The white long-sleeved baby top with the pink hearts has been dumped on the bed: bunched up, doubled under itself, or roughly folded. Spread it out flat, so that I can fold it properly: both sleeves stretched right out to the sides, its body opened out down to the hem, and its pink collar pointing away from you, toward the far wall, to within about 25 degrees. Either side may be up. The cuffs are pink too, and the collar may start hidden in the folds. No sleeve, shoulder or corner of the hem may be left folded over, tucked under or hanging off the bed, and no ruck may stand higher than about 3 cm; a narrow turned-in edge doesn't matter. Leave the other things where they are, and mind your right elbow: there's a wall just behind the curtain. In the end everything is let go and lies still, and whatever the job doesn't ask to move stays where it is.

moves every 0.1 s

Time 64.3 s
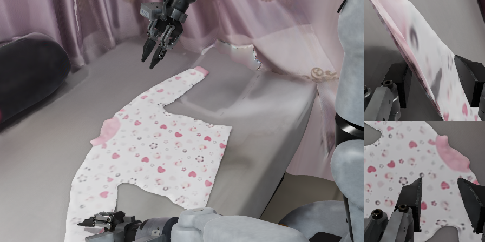C539 R478628466452582468444500583038e582515522 L449670372422549539483423562045e543577283

L498509496511492492500e519517501
L499507497507495495500
L499505498
L513503494
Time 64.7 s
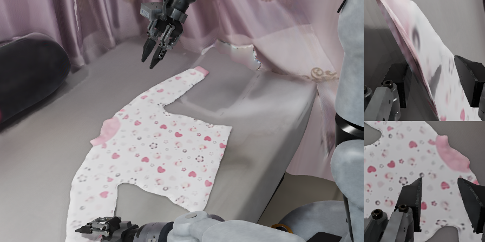C539 R478628466452582468444500583038e582515522 L449673371422550539475420554045e548580283

L528501489
L537501488
L524499493e516493493
L525485494496503502500e512480490
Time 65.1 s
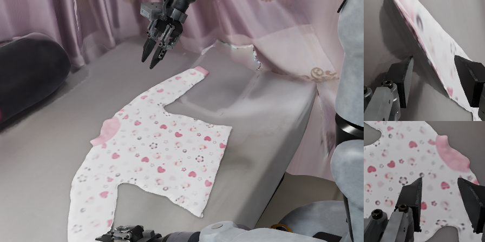C539 R478628466452582468444500583038e582515522 L460672366422550538476420556045e552573280

L532471491492505504500
L527460497491507504500
L514454504492507504500e495455492
L505450508492507505500e517469492
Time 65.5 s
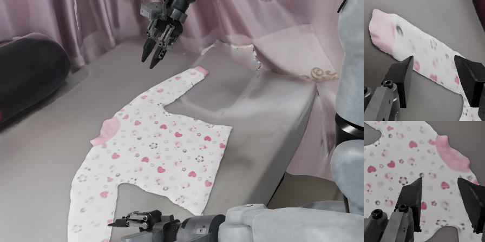C539 R478628466452582468444500583038e582515522 L467657363422550538487428568045e550556276

L506452503491506504500
L503470503495504502500
L503489503e512498498
L502500501e506504499
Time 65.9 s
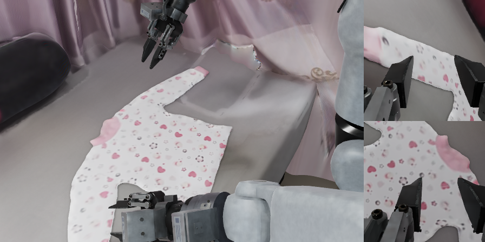C539 R478628466452582468444500583038e582515522 L468647364423550538492432572045e557551274

hold
hold
hold
hold
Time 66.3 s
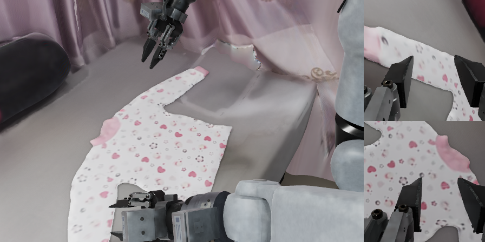C539 R478628466452582468444500583038e582515522 L468647364423550539492431572045e557551274

hold
hold
hold
hold
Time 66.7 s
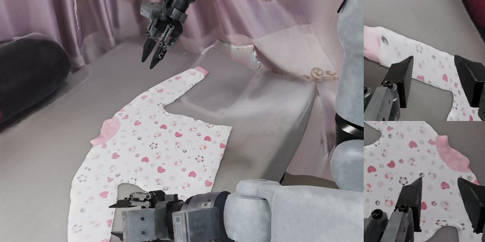C539 R478628466452582468444500583038e582515522 L468647364423550538491431572045e557551274

hold
hold
hold
hold
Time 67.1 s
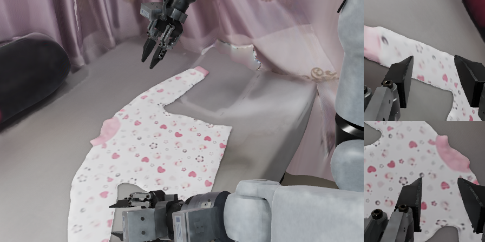C539 R478628466452582468444500583038e582515522 L468647364423550538491431572045e558551274

done
